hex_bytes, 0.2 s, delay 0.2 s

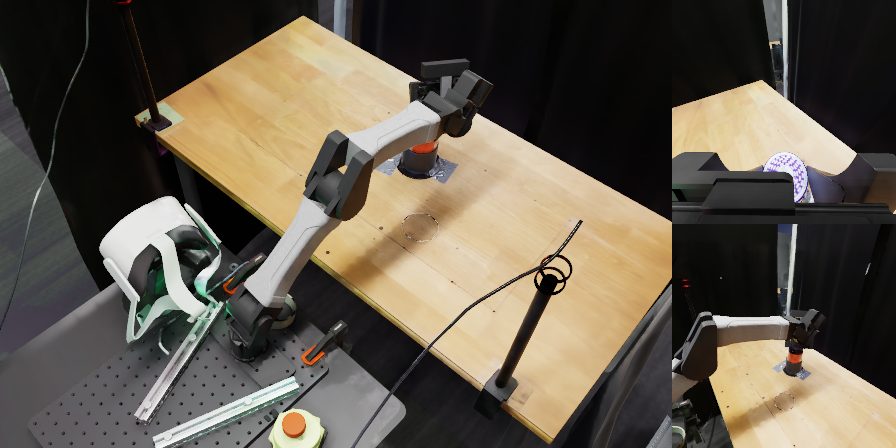R 200 989 1094, -19 41 89, 98 4 19, 63. Camera 1137, 0 78 62, 100 0 0

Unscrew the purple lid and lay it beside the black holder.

8117FD80080880B7F3B03
